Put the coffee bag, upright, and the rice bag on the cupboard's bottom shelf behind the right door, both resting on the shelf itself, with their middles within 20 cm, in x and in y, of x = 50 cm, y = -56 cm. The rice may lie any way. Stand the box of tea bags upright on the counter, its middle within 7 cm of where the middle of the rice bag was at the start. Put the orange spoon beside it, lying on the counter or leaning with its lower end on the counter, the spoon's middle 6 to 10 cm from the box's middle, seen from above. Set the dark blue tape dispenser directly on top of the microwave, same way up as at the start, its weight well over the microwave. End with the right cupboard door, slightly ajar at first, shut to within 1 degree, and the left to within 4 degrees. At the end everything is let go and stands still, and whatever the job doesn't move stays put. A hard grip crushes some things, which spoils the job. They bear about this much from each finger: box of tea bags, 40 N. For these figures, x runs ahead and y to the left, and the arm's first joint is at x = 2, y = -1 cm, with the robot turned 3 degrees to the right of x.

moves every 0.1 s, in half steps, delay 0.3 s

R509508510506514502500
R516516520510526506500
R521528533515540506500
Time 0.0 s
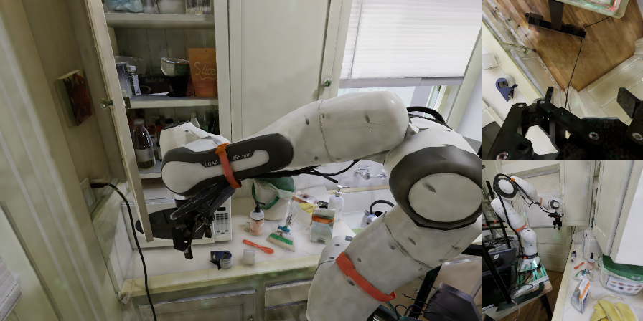C524 R470626374512599490457496410088e570538332

R525534543519550506500
R525538549521554502500
R521540552522556499500
R516542555523556497500
R514544556523556497500
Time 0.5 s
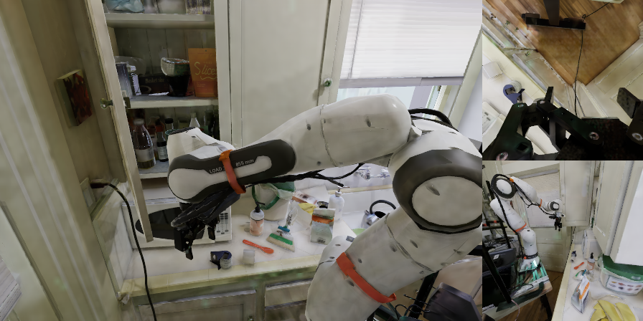C524 R471630377508599492441499419088e571539330

R511546557521556496500
R510550558521556496500
R509550560519556495500
R508550560520556493500
R508550560520556493500
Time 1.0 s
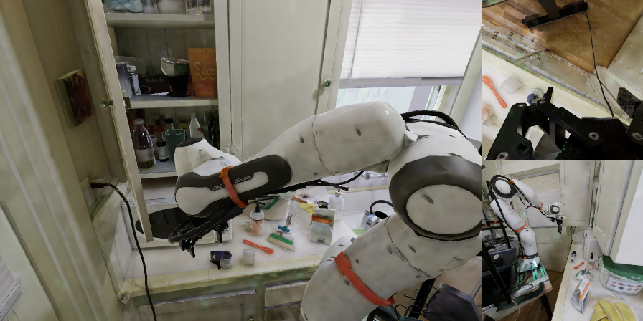C524 R473638385508600501417507445088e568539327

R506550559519556495500
R506552559519556495500
R506550559519556495500
R506550559518556494500
R504550558518556494500
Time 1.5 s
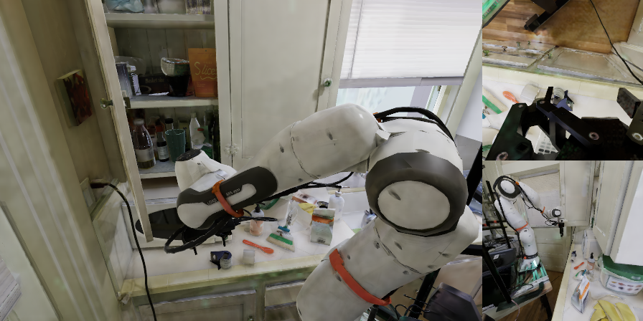C524 R474647395512599508403513478088e561538329

R502550557518556494500
R499550558518556494500
R497548559517556496500
R494548560517556496500
R493548562517556496500
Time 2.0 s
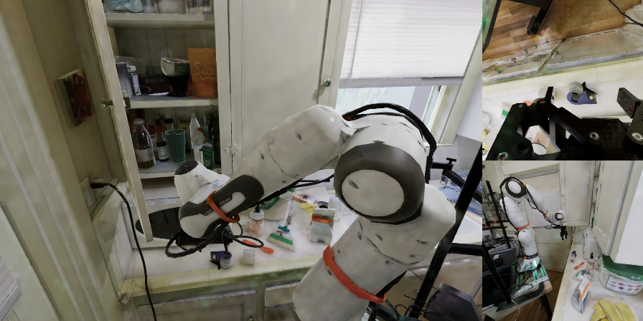C524 R476657403518598513402516514088e552537334

R493548562517556496500
R492550562517554496500
R492550560517554496500
R490550559516556498500
R490552559516556498500
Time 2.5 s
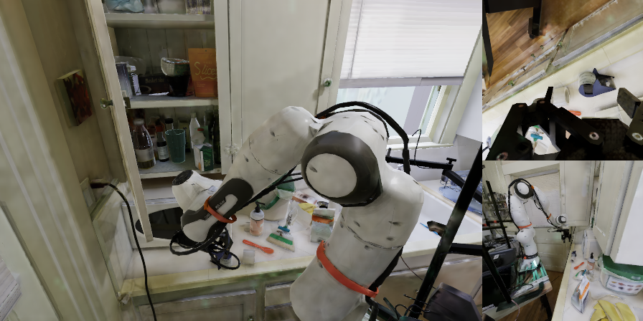C524 R477665412525596515414515548088e544537344

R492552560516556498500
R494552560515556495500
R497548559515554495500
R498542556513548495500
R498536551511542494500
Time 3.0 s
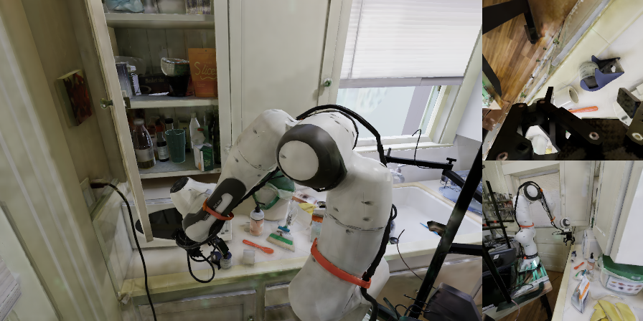C524 R477675422532594515438508578088e536540358

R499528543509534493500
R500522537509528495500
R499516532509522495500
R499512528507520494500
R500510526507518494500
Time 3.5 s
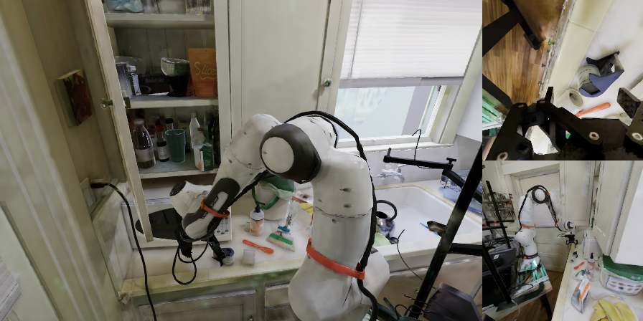C524 R478682428536593512458504591088e531544369

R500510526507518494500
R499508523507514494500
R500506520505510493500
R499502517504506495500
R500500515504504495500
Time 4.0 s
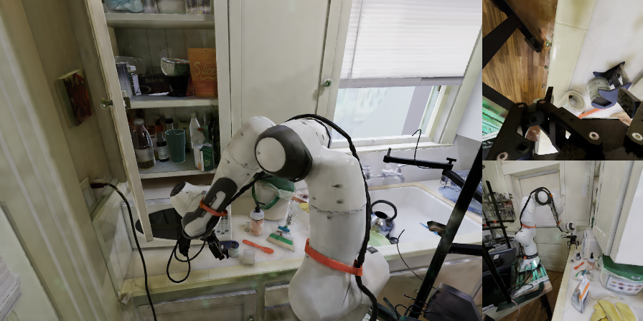C524 R478685431538592510470502595088e529546373

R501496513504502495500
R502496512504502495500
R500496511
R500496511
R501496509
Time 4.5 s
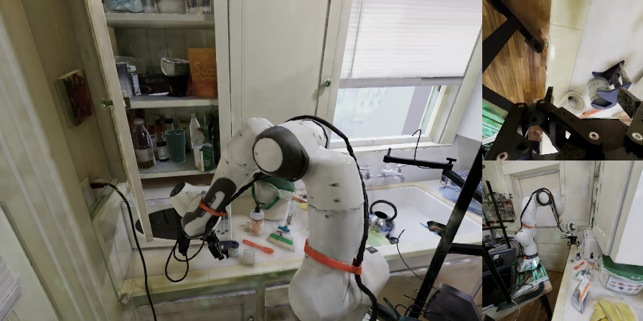C524 R478686432538592510472501596088e528547375

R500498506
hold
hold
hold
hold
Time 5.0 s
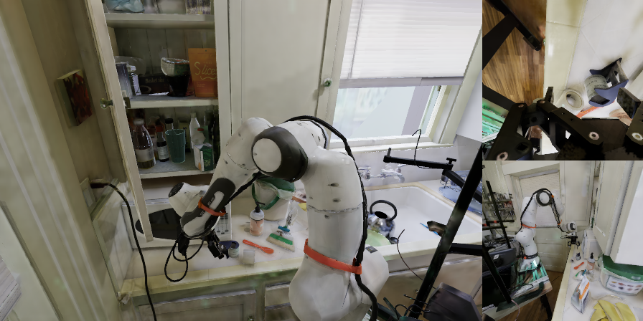C524 R478685433540591511473500596088e528548375

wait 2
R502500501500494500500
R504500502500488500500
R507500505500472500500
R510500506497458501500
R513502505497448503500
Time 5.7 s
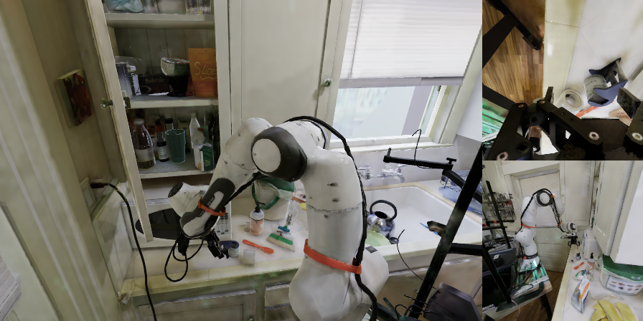C524 R478685434540591512472500596088e528548375

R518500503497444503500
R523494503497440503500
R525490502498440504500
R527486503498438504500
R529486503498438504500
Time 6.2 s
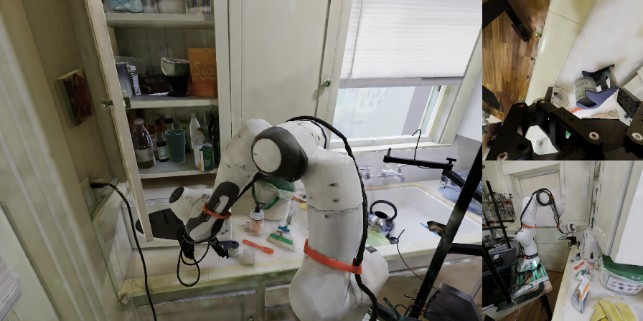C524 R478687436538590521450501586088e528547375

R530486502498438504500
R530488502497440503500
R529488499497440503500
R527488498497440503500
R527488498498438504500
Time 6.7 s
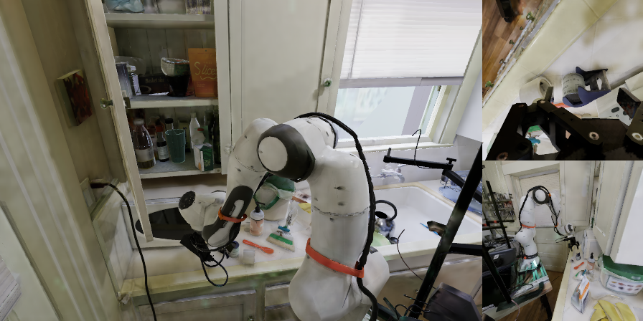C524 R479687439528590533422501563088e532545371

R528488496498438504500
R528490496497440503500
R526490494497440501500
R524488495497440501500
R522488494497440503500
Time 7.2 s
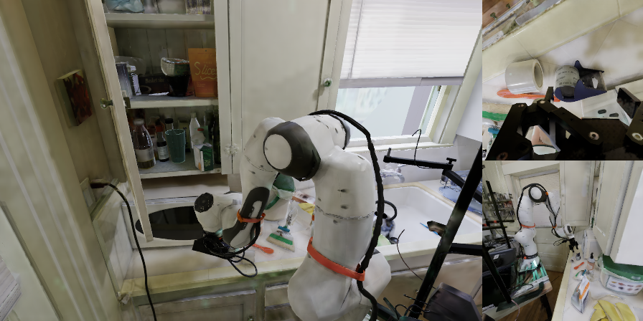C524 R482687442514591540405502531088e536543369

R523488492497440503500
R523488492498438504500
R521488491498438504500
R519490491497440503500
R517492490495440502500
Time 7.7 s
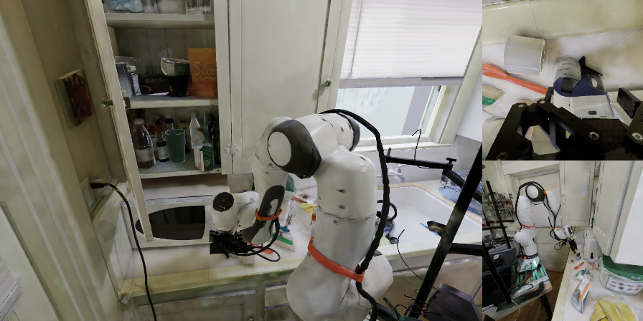C524 R485687444498591542400502491088e539542371

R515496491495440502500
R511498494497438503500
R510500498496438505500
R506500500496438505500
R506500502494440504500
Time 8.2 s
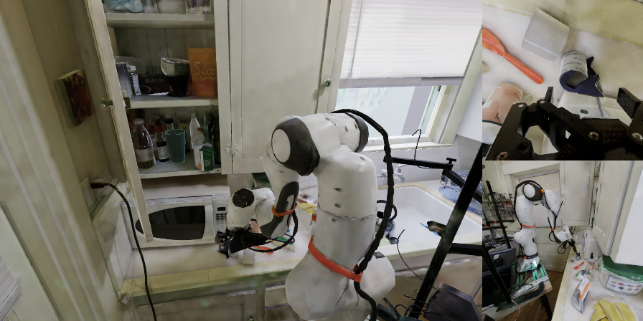C524 R489685445485591539410504456088e542543373

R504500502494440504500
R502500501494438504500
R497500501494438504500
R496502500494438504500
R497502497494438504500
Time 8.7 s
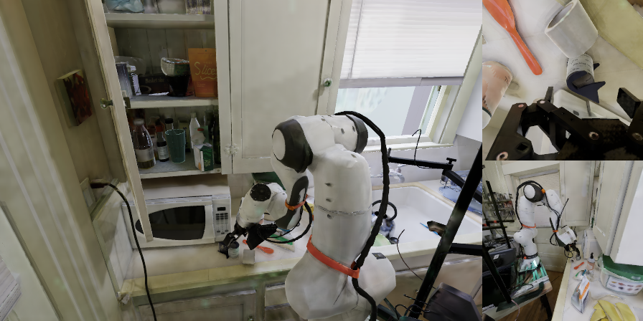C524 R493685446473591530431504428088e543546380

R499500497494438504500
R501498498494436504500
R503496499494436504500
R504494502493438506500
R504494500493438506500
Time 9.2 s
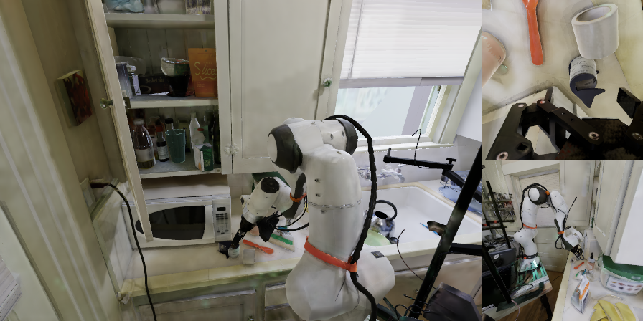C524 R494686448466592520458504409088e542550387

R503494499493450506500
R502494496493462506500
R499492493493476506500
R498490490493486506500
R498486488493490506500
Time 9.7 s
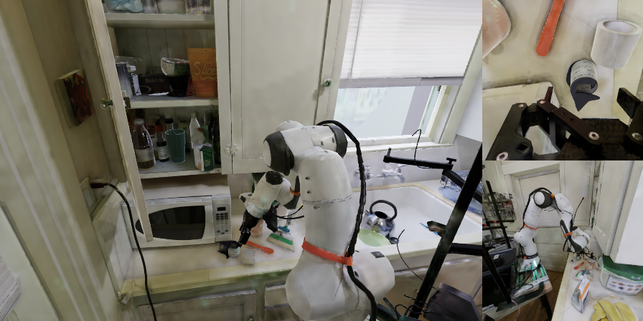C524 R496687450462592507491504401088e540556395

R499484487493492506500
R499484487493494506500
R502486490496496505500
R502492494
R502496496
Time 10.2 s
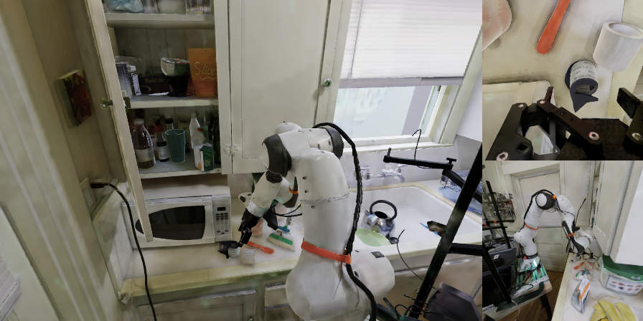C524 R495687449461592503498502400088e539559397

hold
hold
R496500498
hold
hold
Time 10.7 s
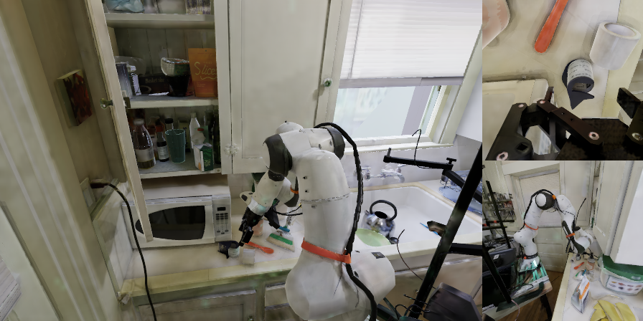C524 R496685449460591501499500400088e540559397

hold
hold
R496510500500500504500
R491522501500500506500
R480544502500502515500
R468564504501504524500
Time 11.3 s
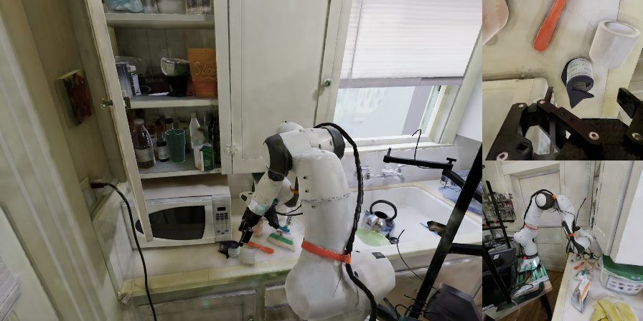C524 R496685449459591501499500400088e541559398

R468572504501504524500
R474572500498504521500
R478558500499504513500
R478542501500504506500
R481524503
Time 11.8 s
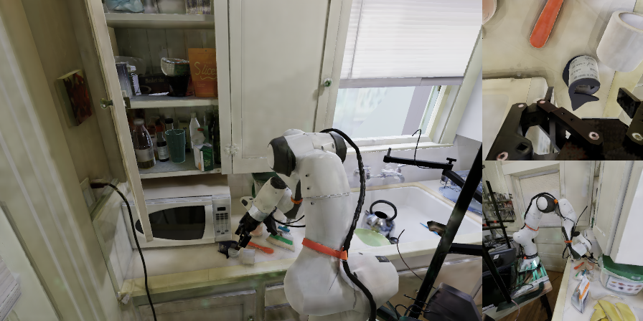C524 R491692449450587500500500400088e544564403

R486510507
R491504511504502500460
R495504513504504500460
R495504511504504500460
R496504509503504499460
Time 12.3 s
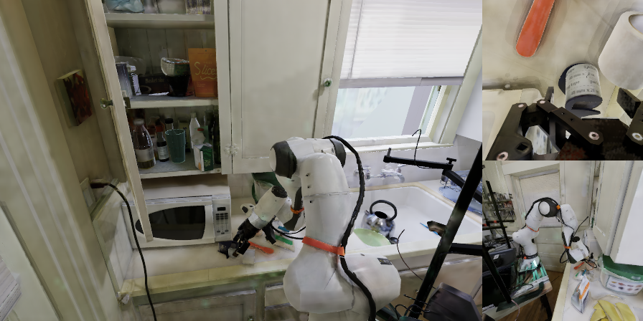C524 R489699447446584499500498400087e547569408

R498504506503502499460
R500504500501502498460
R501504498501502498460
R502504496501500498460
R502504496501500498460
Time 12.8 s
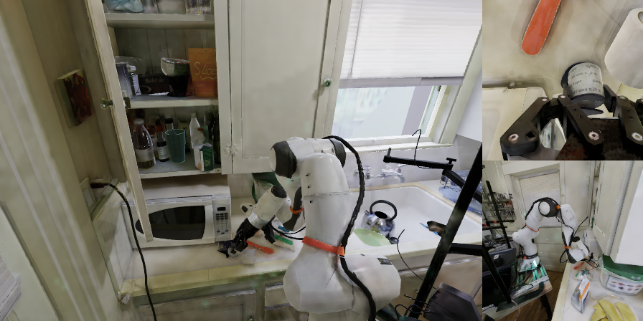C524 R488698449446584501499500400049e547569408

R502504494
R502504494
R504504495
R504504495
R503492493
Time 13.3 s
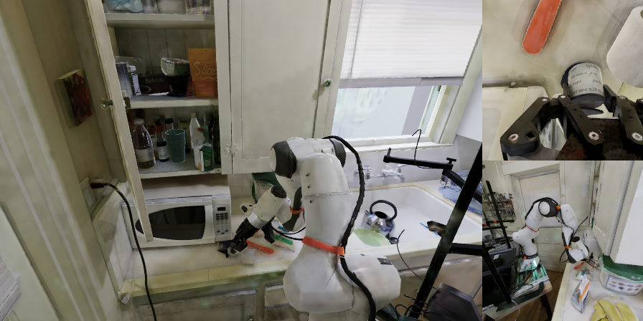C524 R488698450446584501499500400049e547569408

R502482490
R500454485
R498428480
R498416480
R498410480
R501428481
R507450483
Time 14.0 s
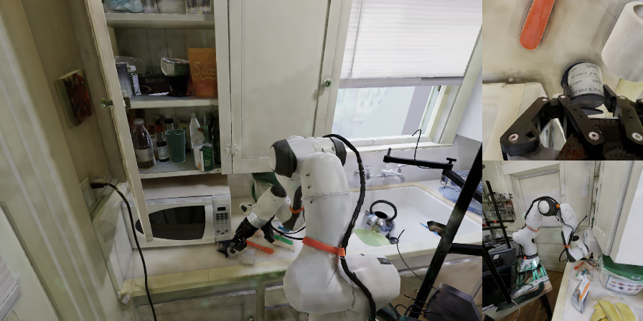C524 R487696448446584501499501400049e546567406

R509468484
R511478485494498500490
R509482484494498500490
R508482486
R505482493
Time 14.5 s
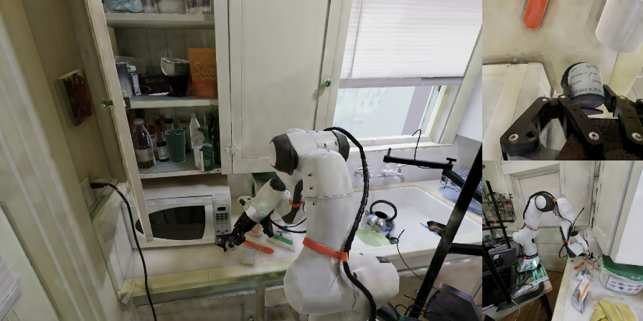C524 R486688448446584503498503400049e545561401

R501484498
R498488504
R498494506
R498500506
R498504504
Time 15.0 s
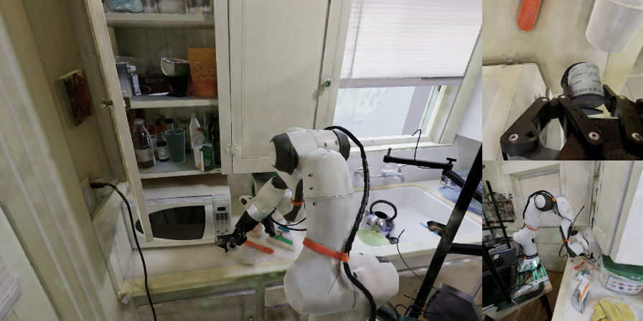C524 R488686445446584501499500400049e545560400

R499506502
R500506500
R500506500
R500506500
R500506500
R500506500
R499506502
R499504502
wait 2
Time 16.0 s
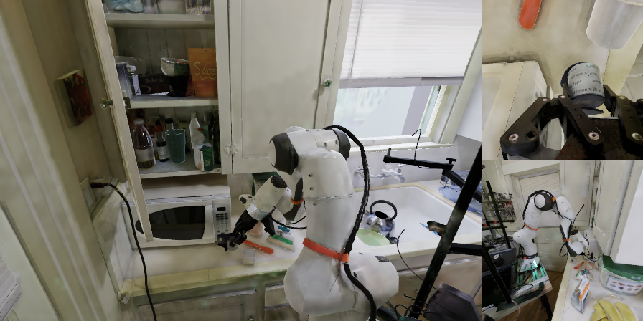C524 R487686446446584501499500400049e545560399

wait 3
R503490497501506503490
R507482494500512504490
R514464488501528509490
R520448483501542513490
R528432475503552514490
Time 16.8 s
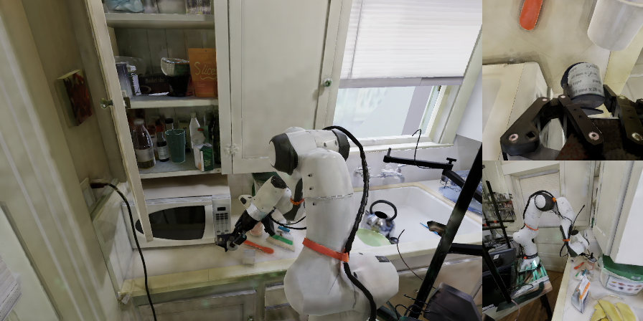C524 R487686446446584501498500400049e545560399

R537426468504558512490
R539424464505560509490
R537424459505560504490
R532424459506560502490
R529424458504560500490
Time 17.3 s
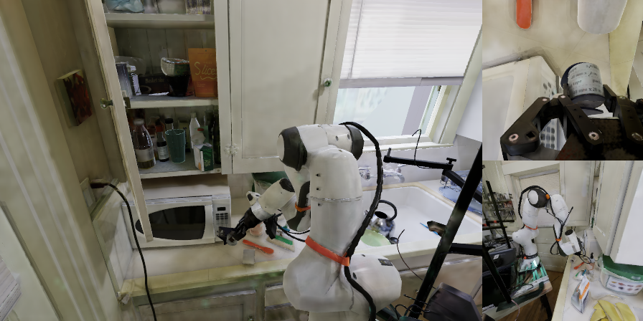C524 R488677446438578513474496403049e550553393

R523422460505560498490
R521422461504560495490
R514420462505562493490
R509418463505562493490
R502414464505564493490
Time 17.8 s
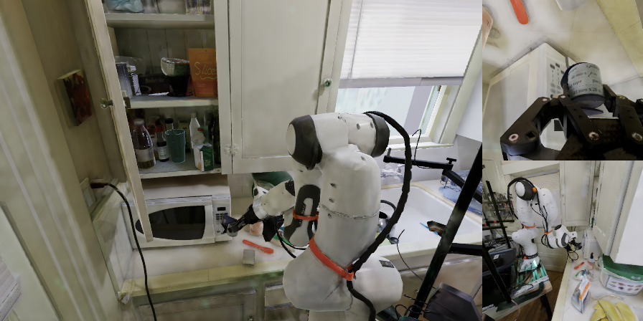C524 R489663444441572535444494418049e551542372

R501412466506564492490
R500410470506566492490
R499406471506566490490
R495410481506564492490
R492412488506562492490
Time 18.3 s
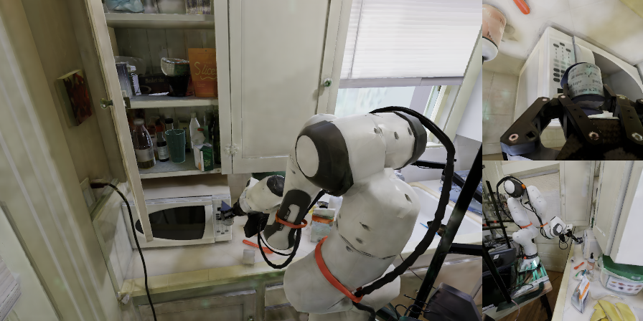C524 R484647443456571555419496441049e550537341

R484424506503558493490
R477436523499554491490e489508474
R470456541494548493490e474494526
R463472556489544495490
R458494569484536496490
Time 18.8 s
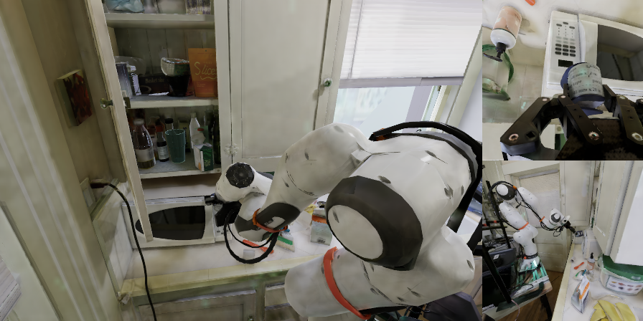C524 R477629442480570569404501471049e551540317

R455510581480532496490
R456524590477526497490
R456532594477522497490
R456540594477516499490
R459542593479512498490
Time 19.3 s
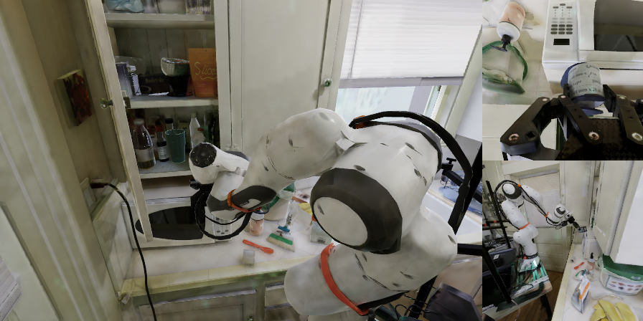C524 R468620451496571570400502492049e546539324

R459544591479510498490
R462544586479510498490
R471538564484508497490
R477534560486506498490
R500500500500500500490
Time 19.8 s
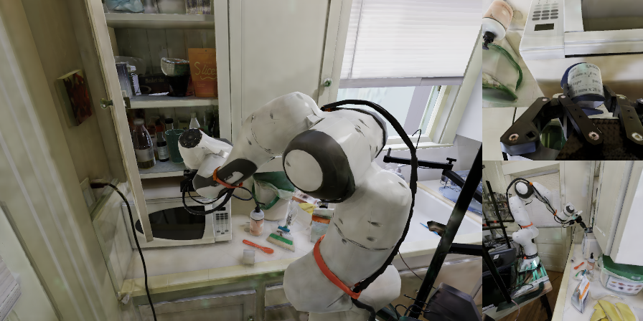C524 R459623466499578562400500498049e541537346

hold
R505498498
R509500499
R513500501
R513500499
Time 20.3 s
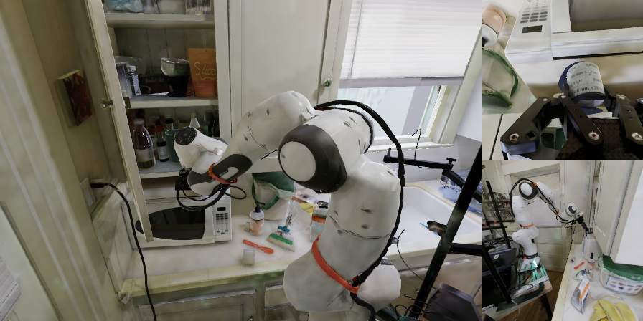C524 R455625467498580560400498499048e540538353

R513500499
R515500500
R515500500
R515500500
R516510492495498496490
R518520484490494492490
R517532485484494491490
R517544490480496491490
R514544508481498494490
R511542526483500493490
R505534539485500494490
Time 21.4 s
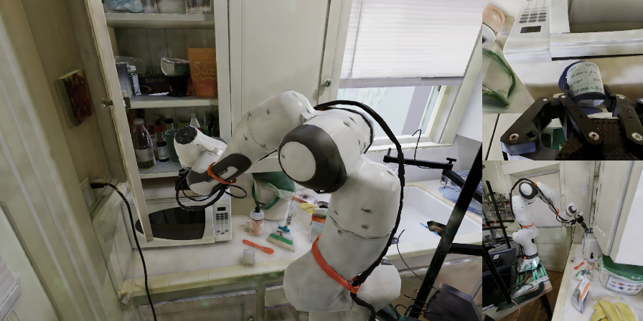C524 R454625467497581558400499497048e540538353

R503526549489500495490
R501520559491500496490
R501512559493498497490
R500504563
R500498567
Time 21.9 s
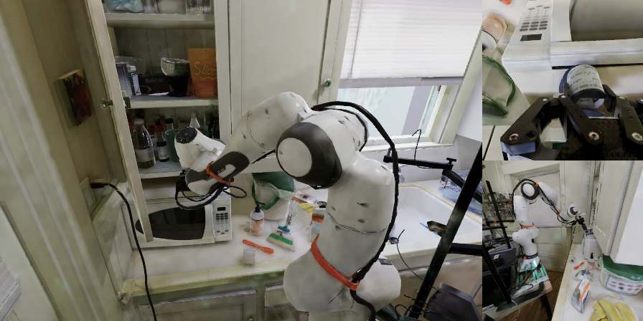C524 R454631468499585553400500498048e539539357

R498500571
R498502577
R498502577
R497506579502494501490
R498510582502494501490
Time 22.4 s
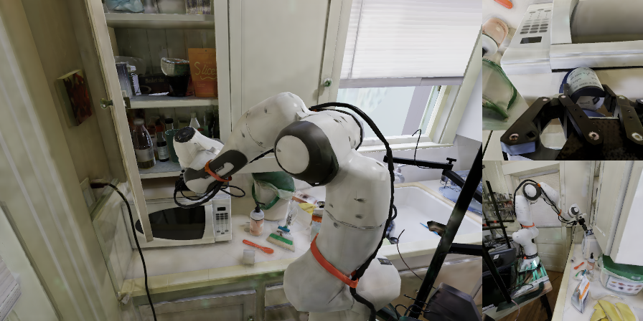C524 R454632468501586551400502499048e539540360

R498510582502494501490
R499510580501494503490
R499510580501494503490
R499510580503494503490
R499510580503494503490
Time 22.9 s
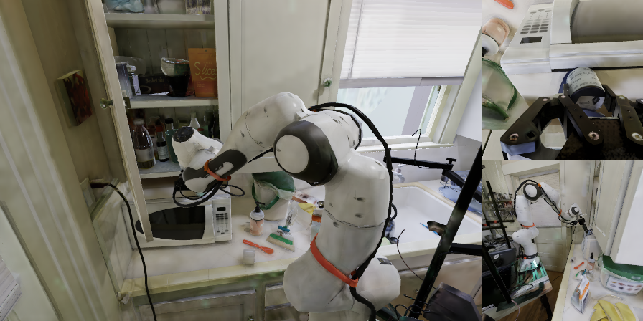C524 R454632468502586550400502499048e539540361

R499510580503494503490
R499510580501494503490
R499510580501494503490
R500500500500500500490
hold
R501500498
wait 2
R504500500
R506502500
R506502500
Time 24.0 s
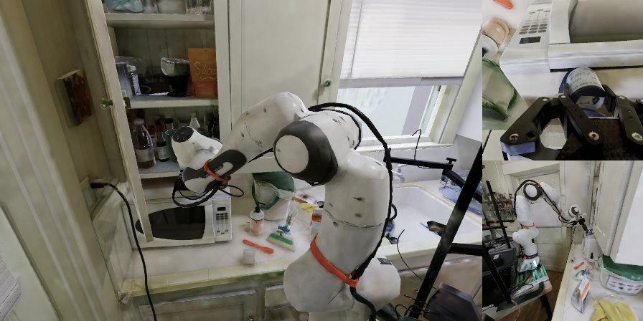C524 R453632468501586551400502499048e539540361

R506502500
R506502500
R506500490494502500490
R506498481487504501490
R498498473474504500490
R495500470466502499490
R496506468463500495490
R491514470463498495490
R488522471463496495490
R484526471463496495490
R484526471463496495490
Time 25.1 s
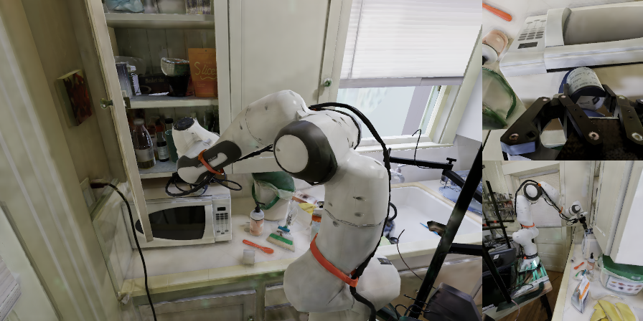C524 R452629467500591541400499501048e538540362

R487522475469496496490
R490520476477496497490
R494516478484496497490
R499516478486498496490
R503516473486498496490
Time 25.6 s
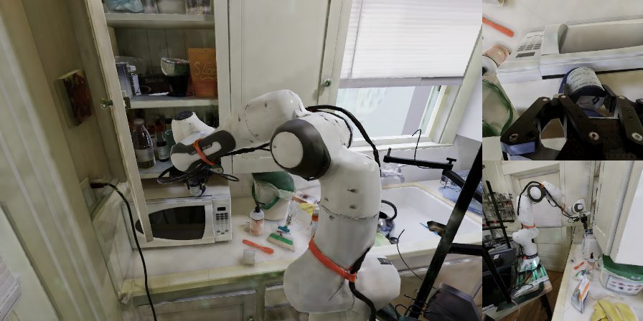C524 R449630465500596528400500501048e538542368

R503516471486498496490
R504512476489498495490
R503508484493498497490
R501504492
hold
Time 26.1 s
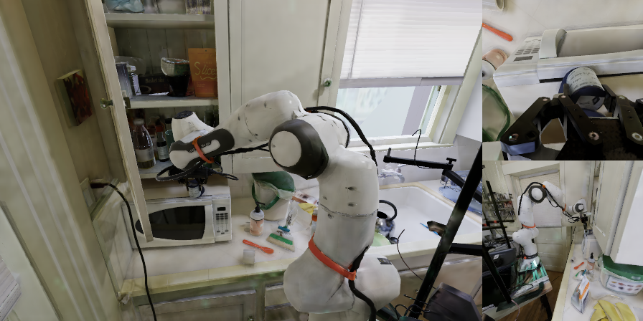C524 R449631464500597524400500500048e537543370

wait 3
R495498507
R489498511
R474500520500496500490
R462502529500494500490
R452502536501490498490
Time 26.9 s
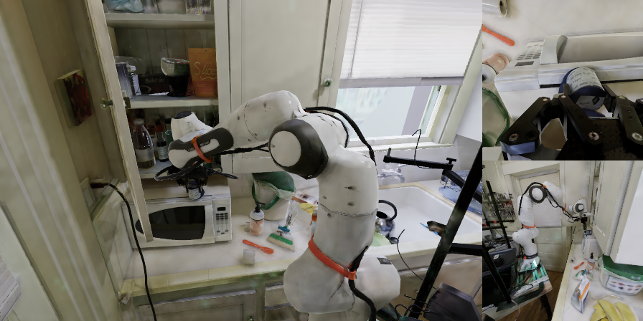C524 R448632463501598521400501499048e537543371

R452504543502490496490
R460504539503492497490
R464504539503494497490
R472502536503494497490
R475500533503494497490
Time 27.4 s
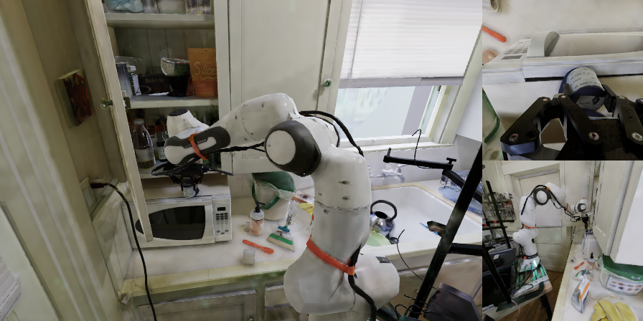C524 R442632465499598519400500495048e535546377

R479500530506496496490
R484500528506496496490
R485504524506498496490
R487506525506498496490
R489508526506498496490
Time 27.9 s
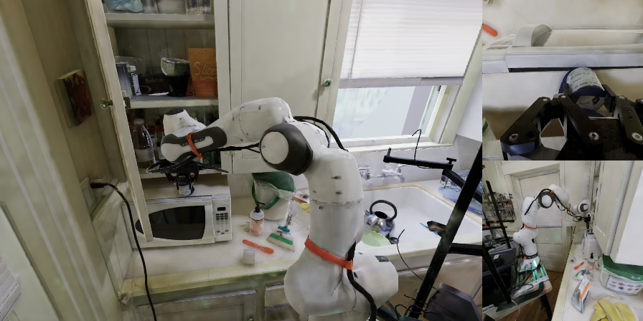C524 R437632469498598517400499492048e533550383

R493508523506498496490
R496504520508498497490
R497504516508498497490
R501504513509498495490
R501504513507498494490
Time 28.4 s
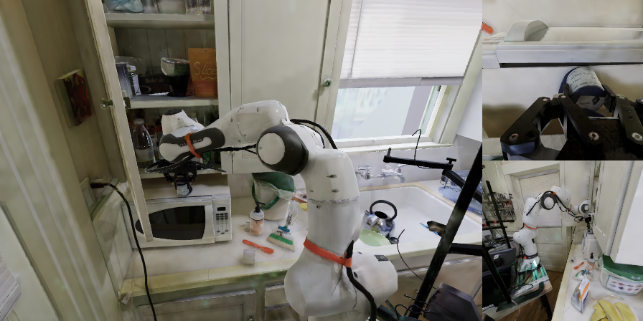C524 R434633471497599517400499491048e531553386

R501504513506500496490
R500504511505500498490
R501504507
R502504505
R501504503
